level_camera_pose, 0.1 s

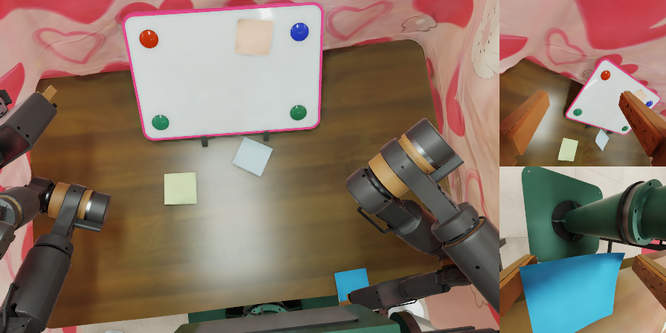R 245 1119 -112, -46 86 -23, -86 -50 -13, 72. L -351 760 244, 11 65 75, 82 -49 30, 53. Camera 1132, 0 98 17, 100 0 0
R561780222454586477414450487072 L412690311511565575582451530053

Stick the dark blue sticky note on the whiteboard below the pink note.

R561780222454585477414450487072 L412690311511565575582451530052
